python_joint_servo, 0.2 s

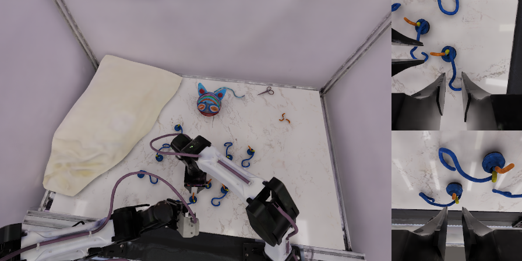R joints 47 116 92 -70 -5 48, 202 -22 72, -11 2 -99, -1 -100 -2, 20. L joints -69 72 28 3 -1 31, 135 12 68, 28 -71 -65, -92 -2 -39, 22. Camera 54 -30 864, 44 2 -90, 6 -100 1
right.servo_j([0.813, 2.028, 1.603, -1.217, -0.085, 0.846])
right.gripper.move(0.020)
left.servo_j([-1.200, 1.250, 0.496, 0.055, -0.014, 0.539])
left.gripper.move(0.022)

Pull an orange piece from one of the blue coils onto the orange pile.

right.servo_j([0.819, 2.038, 1.599, -1.239, -0.088, 0.854])
left.servo_j([-1.192, 1.251, 0.488, 0.086, 0.013, 0.547])
